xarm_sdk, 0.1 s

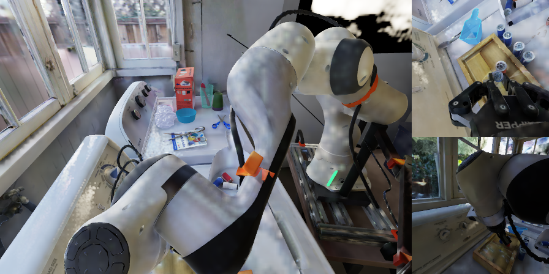R 530 391 78, 7 -60 -80, -94 23 -26, 25. Camera 385 679 558, 12 -83 -54, -99 -15 0
arm.set_servo_cartesian([529.8, 391.4, 78.1, -161.8, -33.0, -114.2])
arm.set_gripper_position(237)

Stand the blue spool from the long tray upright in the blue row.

arm.set_servo_cartesian([530.8, 395.9, 96.1, -161.4, -33.1, -114.4])
arm.set_gripper_position(1)
